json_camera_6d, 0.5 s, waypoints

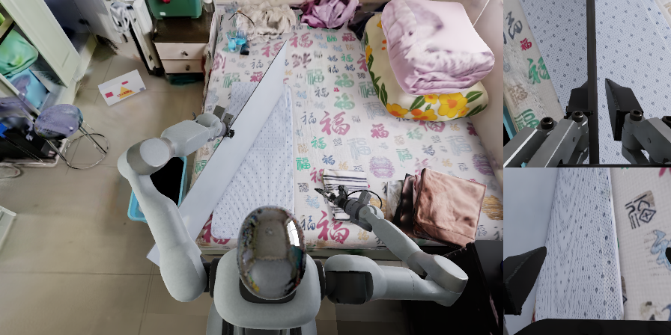R 341 127 1402, -54 -26 80, 66 46 59, 98. L -94 -165 1356, 26 -1 97, 89 38 -24, 14. Camera 1620, -1 -49 -87
{"right": {"position": [0.341, 0.127, 1.402], "rotation": [0.525, -0.848, 0.074, 0.662, 0.461, 0.592], "gripper": 0.098}, "left": {"position": [-0.094, -0.165, 1.356], "rotation": [0.367, -0.923, -0.112, 0.893, 0.384, -0.236], "gripper": 0.014}}

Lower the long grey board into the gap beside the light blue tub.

{"right": {"position": [0.341, 0.127, 1.401], "rotation": [0.530, -0.844, 0.080, 0.655, 0.468, 0.594], "gripper": 0.098}, "left": {"position": [-0.085, -0.175, 1.363], "rotation": [0.366, -0.924, -0.112, 0.893, 0.382, -0.237], "gripper": 0.014}}
